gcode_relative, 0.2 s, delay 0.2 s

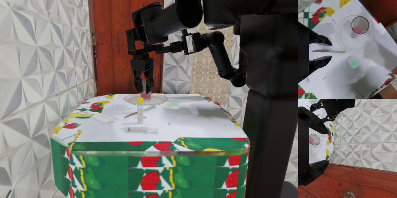R 473 -221 251, 96 15 -24, 16 -99 0, 94. L 500 -8 90, -9 -14 -99, -81 58 -1, 39. Camera 425 773 259, 7 -97 -25, -100 -7 1

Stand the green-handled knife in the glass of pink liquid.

T2 G91 G1 X-0.1 Y1.1 Z-1.8 A0.5 B-0.2 C-0.3 S40.3
